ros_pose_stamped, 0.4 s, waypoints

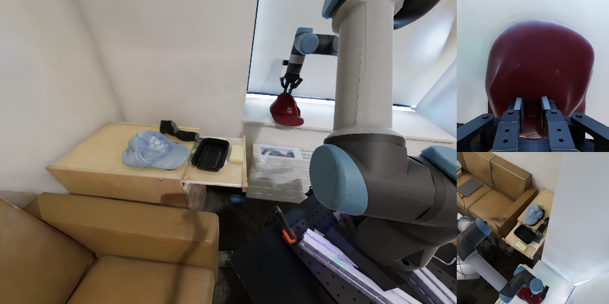R 666 -424 193, -1 0 -100, -52 -86 0, 17. Camera 73 411 500, 62 -45 -64, -55 -83 5
pose: {position: {x: 0.6663, y: -0.4241, z: 0.1926}, orientation: {x: -0.963, y: 0.268, z: 0.005, w: 0.001}}
gripper: {position: 0.0169}

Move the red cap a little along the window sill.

pose: {position: {x: 0.6552, y: -0.4562, z: 0.2179}, orientation: {x: -0.948, y: 0.319, z: 0.001, w: 0.000}}
gripper: {position: 0.0000}
